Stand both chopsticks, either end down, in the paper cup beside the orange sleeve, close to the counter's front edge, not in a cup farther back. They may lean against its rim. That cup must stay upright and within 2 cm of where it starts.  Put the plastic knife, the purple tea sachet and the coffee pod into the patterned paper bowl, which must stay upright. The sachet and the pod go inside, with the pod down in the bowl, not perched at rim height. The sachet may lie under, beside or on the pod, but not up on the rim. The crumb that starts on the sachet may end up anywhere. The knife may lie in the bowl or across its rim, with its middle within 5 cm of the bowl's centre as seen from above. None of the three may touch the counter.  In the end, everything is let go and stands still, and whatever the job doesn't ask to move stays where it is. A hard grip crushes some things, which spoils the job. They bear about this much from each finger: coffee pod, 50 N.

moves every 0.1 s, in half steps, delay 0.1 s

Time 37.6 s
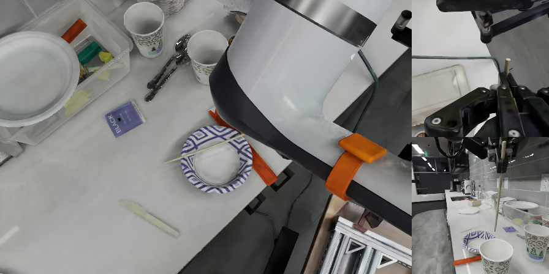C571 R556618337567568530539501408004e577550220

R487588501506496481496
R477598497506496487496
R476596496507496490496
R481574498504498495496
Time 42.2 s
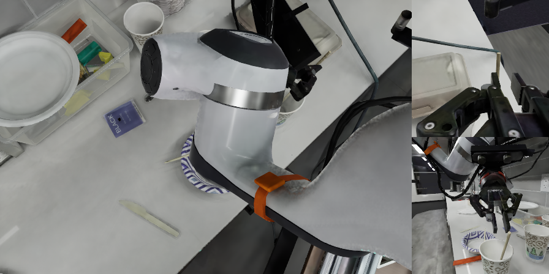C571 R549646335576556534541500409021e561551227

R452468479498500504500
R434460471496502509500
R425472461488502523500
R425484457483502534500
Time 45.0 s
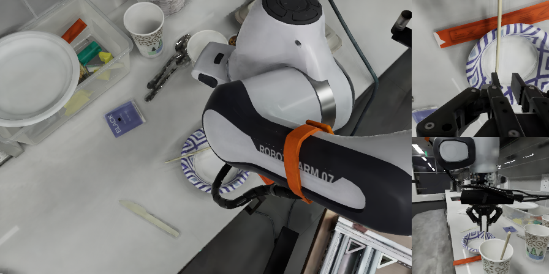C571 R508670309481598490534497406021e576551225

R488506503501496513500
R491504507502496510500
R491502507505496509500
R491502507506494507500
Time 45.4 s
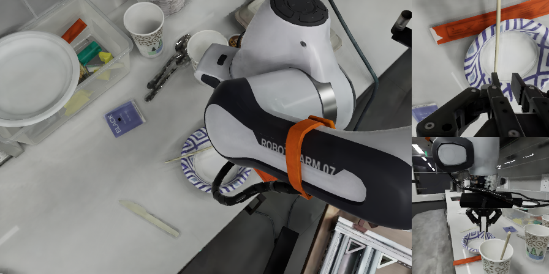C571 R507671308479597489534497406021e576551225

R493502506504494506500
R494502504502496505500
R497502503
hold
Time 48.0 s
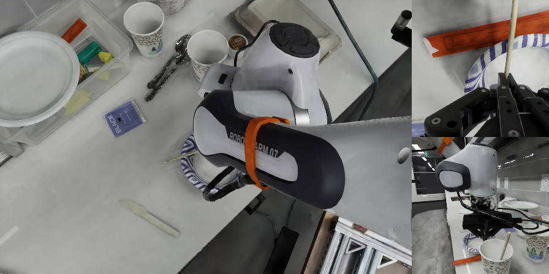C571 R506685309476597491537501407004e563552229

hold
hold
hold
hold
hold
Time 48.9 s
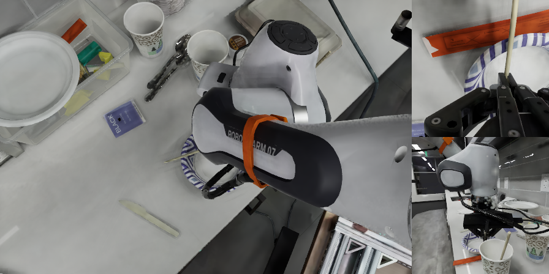C571 R506684309477597490538499408004e565552229

R502390496
R501374494500504504496
R501400492501504507496
R501434492502504505496
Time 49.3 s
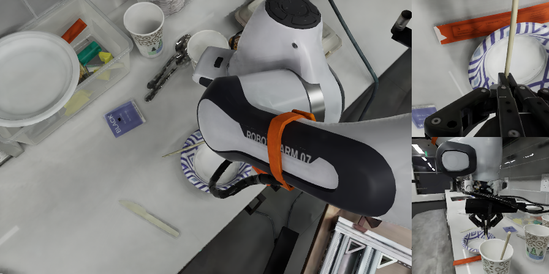C571 R506670310477597489540499408004e573551227

R504466491
R504486491
R504494491502506496496
R506496492502506496496
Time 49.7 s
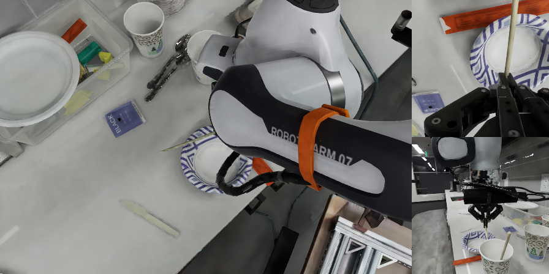C571 R506667310476596489539500408004e578551225

R505496493
R505496493
R502496496
R501496498
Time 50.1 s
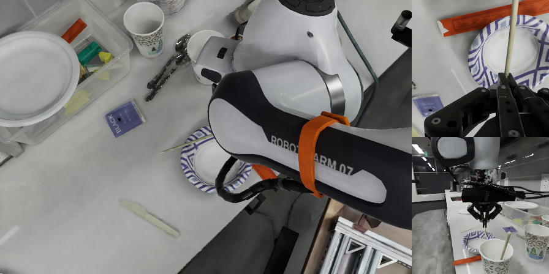C571 R507666309477597490537499407004e579551224

hold
hold
hold
R499504502
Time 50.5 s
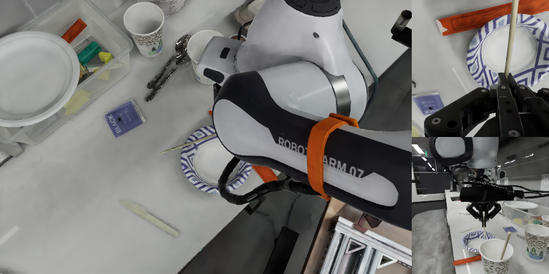C571 R507666308476597490537499407004e581551224

R499504502
R498504504
R498502504
R498502504
R509492508505502493496
R523482512506506485496
R540466517511512474496
R554448521512516466496
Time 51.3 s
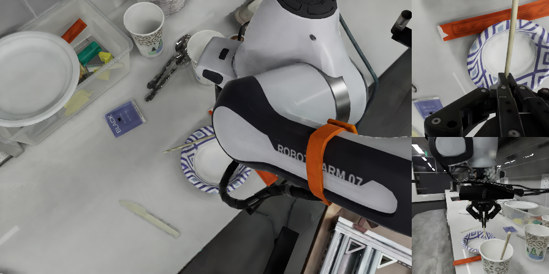C571 R509665310482598494535501406004e581551223

R565436522511520459496
R571428522510522456496
R576426522509524454496
R576428522509524454496
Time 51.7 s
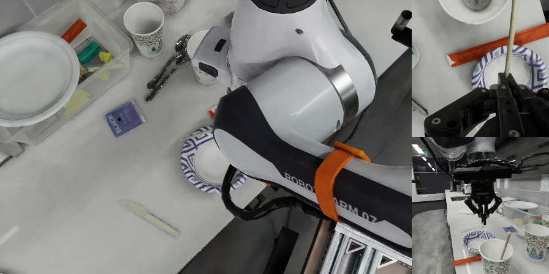C571 R519657313503600502526501404004e582551220

R575430524507524453496
R573432523505522452496
R572432525504522451496
R571432527504524450496
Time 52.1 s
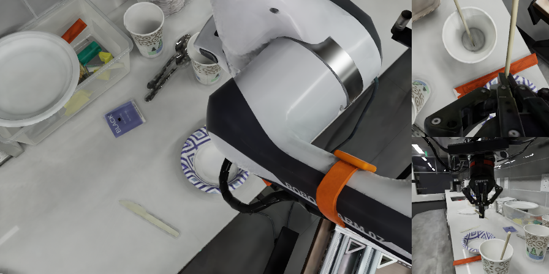C571 R529647316525597506516501401004e580550218

R571436528503524449496
R570438530502524446496
R568444529500524445496
R567448531498524445496
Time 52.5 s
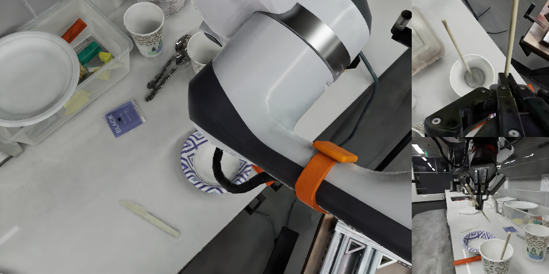C571 R541638319548587505506502400004e574550220

R565454530495526446496
R565458530495526446496
R549486528495524450496
R534514523494520454496
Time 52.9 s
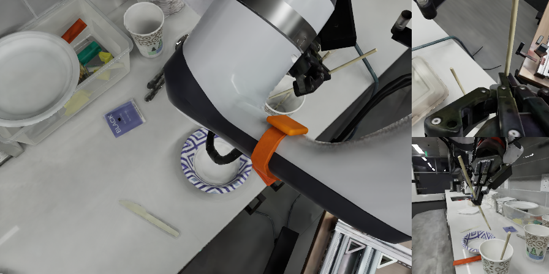C571 R551632322568573498496501400004e564551226

R510546517494514465496
R493566512495510472496
R483576508495506476496
R478576510496504483496
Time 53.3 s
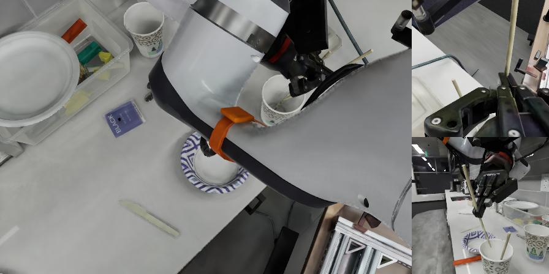C571 R552641324578562494491500400004e554554232

R481558509498504488496
R482552507499504493496
R482546505498504495496
R481542505
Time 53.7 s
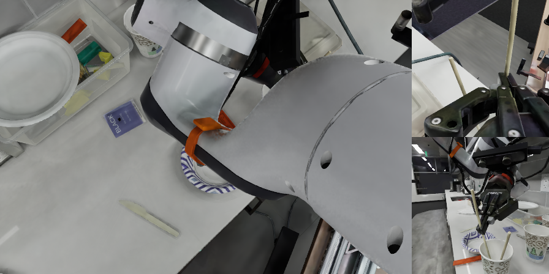C571 R551649324582556494492501400004e547557235

R481540503498506499496
R483532504498506499496
R486528503498506499496
R486526503498506499496
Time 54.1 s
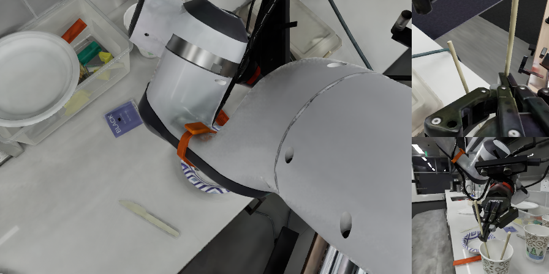C571 R549654325584555494492501400004e543558237

R486526503497506501496
R484526502497506501496
R484526502
R486522503
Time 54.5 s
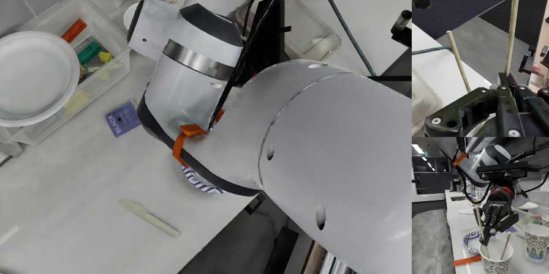C571 R549656325584554494492501400004e541560238

R488516502
R490512502
R491508500499506502496
R491508500499506502496
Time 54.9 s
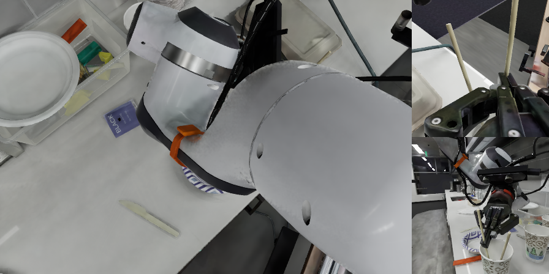C571 R548658325584553494492501400004e540560239

R489508500499506502496
R491506500
R496504500
hold
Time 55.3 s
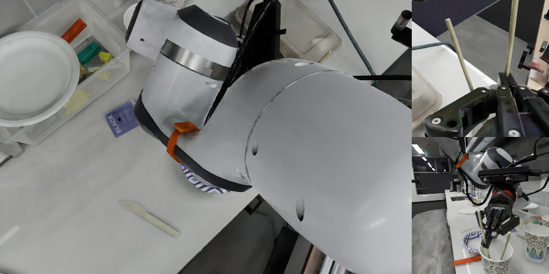C571 R547659325583555492490501400004e539561240

hold
R502496496
R502494496
R502494496
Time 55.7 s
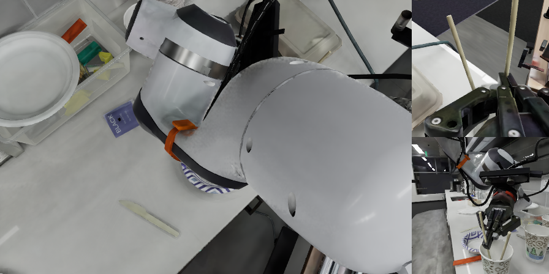C571 R547659326583554492490501401004e539561240

R502494496
R502496496
R502498496
R501498498
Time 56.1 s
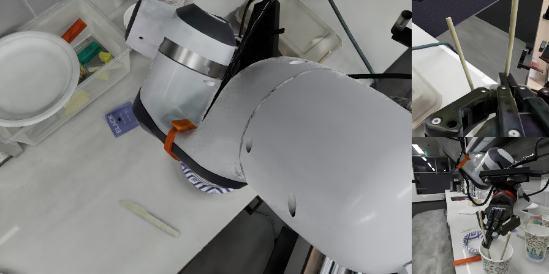C571 R547659325584554491489500401004e539561240

hold
R501498498499498502517
R501498498499498502517
R501498498499498502516
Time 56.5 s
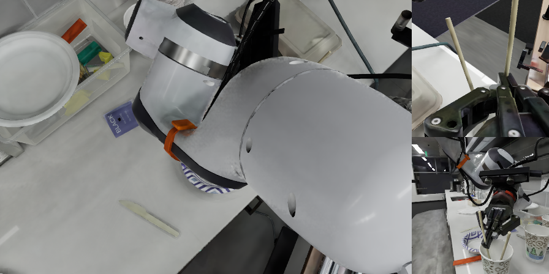C571 R547659325584554491489500401014e539561240

R501498498499498502507
hold
hold
hold
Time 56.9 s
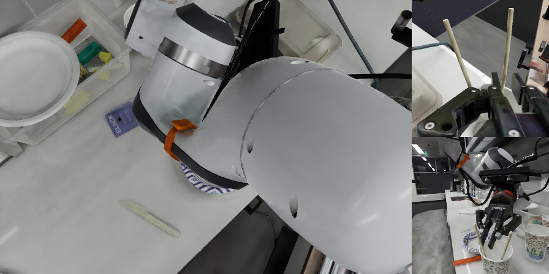C571 R547658325584554491489501401021e539561240

hold
hold
hold
hold
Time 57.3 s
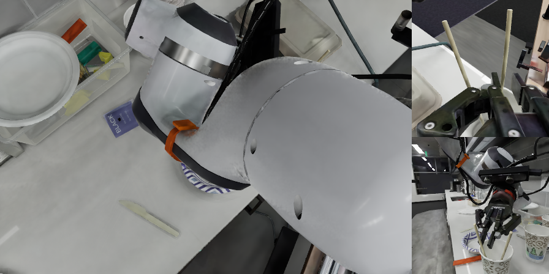C571 R547658325583554491489500401021e539561240

R486494503
R473484506
R448474508501502503500
R428462510501506503500
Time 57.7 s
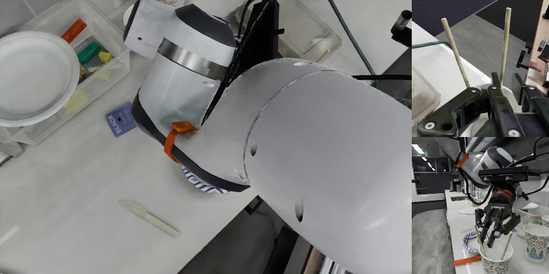C571 R545658325583555492491500400021e539561239

R411466509500512509500
R402474510501516513500
R399494511501524518500
R399508513502528520500
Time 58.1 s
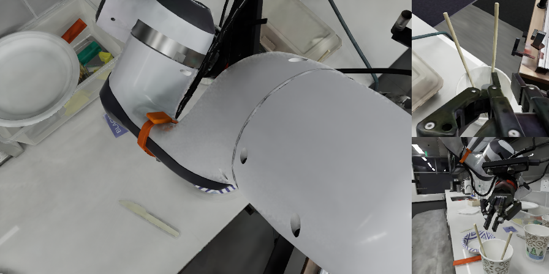C571 R533652324577563489485500401021e538562240

R399520513506532522500
R400526515508536523500
R400530514510536522500
R400532514510538522500
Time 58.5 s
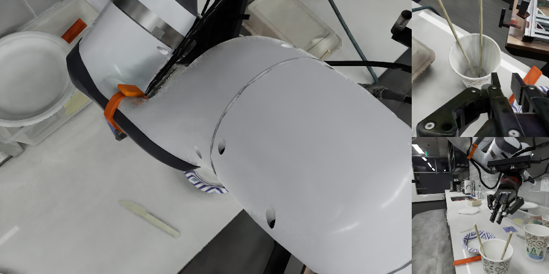C571 R519654324564574480472499404021e534565242

R399534513512538523500
R398538515514536523500
R397540516516536522540
R396544518516536522540
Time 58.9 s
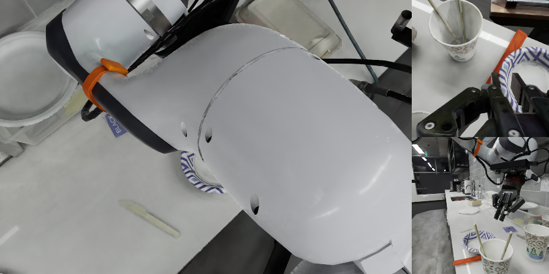C571 R505658324550583475457498410024e533567245

R397546516518536523540
R399550517519536521540
R401552516519534521540
R402554514519534521539
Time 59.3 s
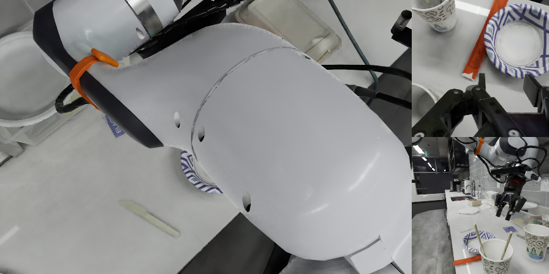C571 R491662324535591476444499417059e532568245

R403556512520534520530
R406558510520536520521
R408560506522536520512
R409560504523536518500
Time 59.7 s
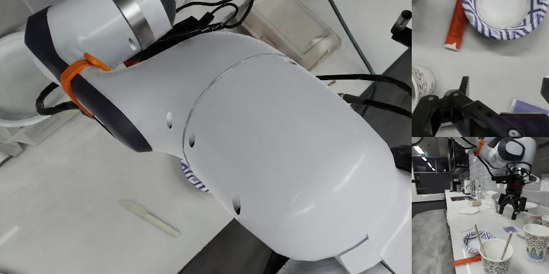C571 R478668326520596481433499426089e531568245

R411560503523534518500
R418558499521532516500
R439546500515526511500
R448542499513524510500
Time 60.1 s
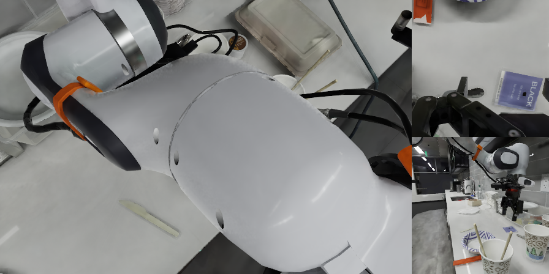C571 R466674326509599489424500435089e529568243

R454538502512522507500
R457538503512520507500
R460538502510518507500
R467536501507516505500
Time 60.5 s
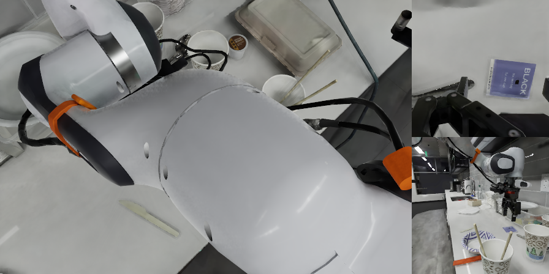C571 R460676326504600495419500441089e528568242

R473534501506514502500
R476532505506514502500
R476532505506514502500
R474532504506512502500
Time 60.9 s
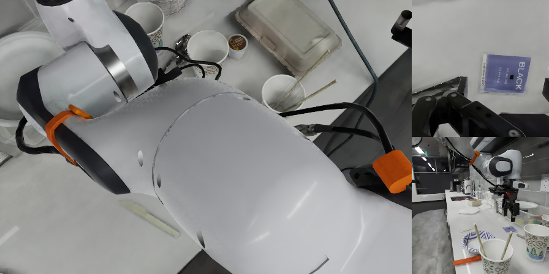C571 R457678326502600497417500444089e527568241

R474532504506512502500
R479530504506510502500
R483528504504510502500
R489526504502508501500
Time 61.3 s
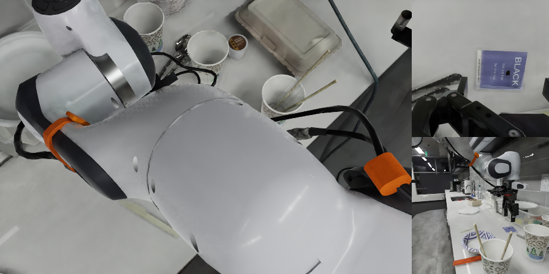C571 R454679326500600499416500446089e527569241

R491524505501508498500
R491524505501506498500
R491524505501506498500
R491522505
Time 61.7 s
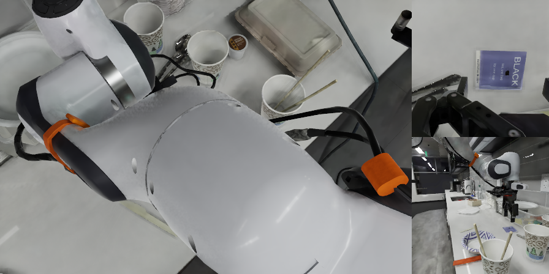C571 R454680326500600499415500447089e526569241

R493514506
R495506507
R497498507
R499494506
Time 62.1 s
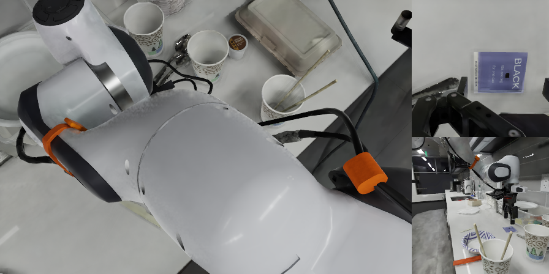C571 R453682326501600500414500449089e525570242

R501494503
hold
R502500496
R502500494
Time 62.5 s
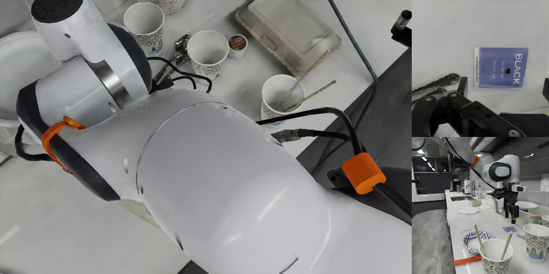C571 R453682327500600500414501449089e525570242

R502500494
R504500495
R503500497
R503500497
R503500497
R503500497
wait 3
R502510501
R500520500
R500538500
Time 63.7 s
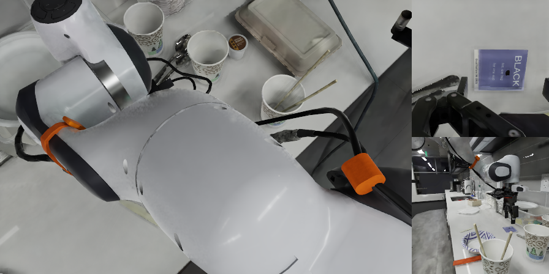C571 R453682327501600500414501449089e524571242

R499548502
R498552504
R495540507
R493534506
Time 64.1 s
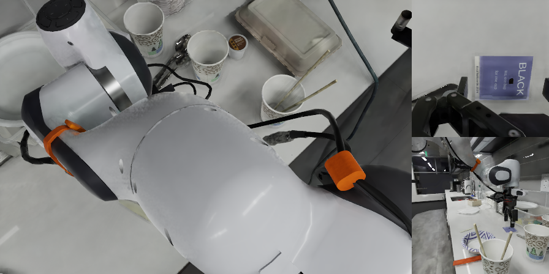C571 R454688326503600499414502449089e523572243

R493528506504498506500
R491526505504498506500
R491526505502498505500
R492524503502498505500
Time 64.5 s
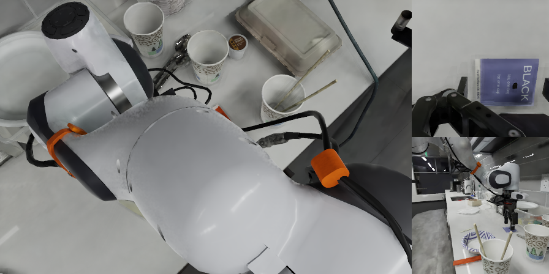C571 R454692326503600499413502450089e521574243

R491524505502498505500
R491524505502496505500
R493522506502496505500
R493516506502496505500
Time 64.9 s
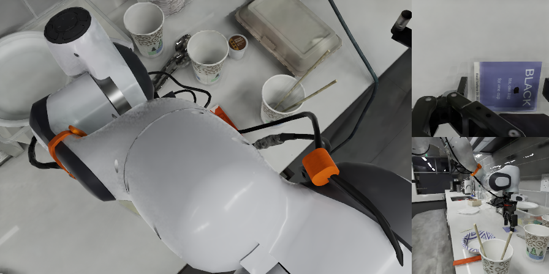C571 R454694326503600499413502450089e521575244

R493510506502496505500
R491506505504496506500
R491506505504496506500
R491506505502496505500
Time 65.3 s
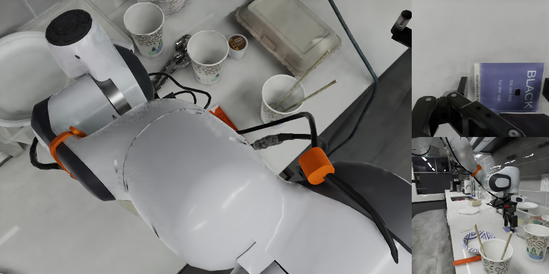C571 R454695326502600499413502450089e520575244

R497506503
R499504502
hold
hold
